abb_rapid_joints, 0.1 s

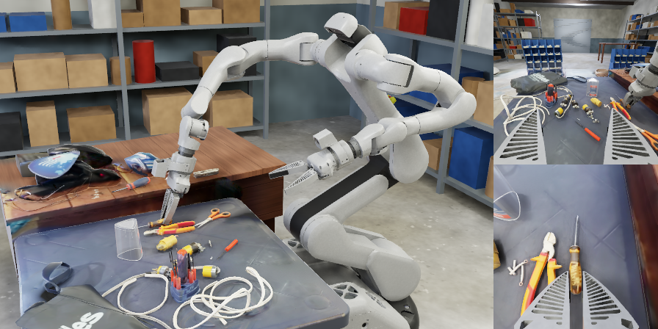R joints 39 -15 -124 -64 149 -26 -38, 644 -61 22, 34 3 -94, 8 -100 -1, 21. L joints 127 -2 -8 -164 -6 16 -7, 349 247 232, 94 -3 -33, -3 -100 1, 119. Camera 989 1682 864, -33 -88 -34, -94 35 0
T_ROB_R: MoveAbsJ [39.4,-15.0,-124.0,-64.5,148.6,-25.9,-38.3], vmax, fine, tool0;
T_ROB_R: g_MoveTo 21.2;
T_ROB_L: MoveAbsJ [126.9,-2.4,-8.4,-163.8,-6.2,16.2,-6.6], vmax, fine, tool0;
T_ROB_L: g_MoveTo 119.0;

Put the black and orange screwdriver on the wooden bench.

T_ROB_R: MoveAbsJ [40.2,-15.5,-123.8,-65.5,149.0,-26.1,-38.9], vmax, fine, tool0;
T_ROB_R: g_MoveTo 16.9;
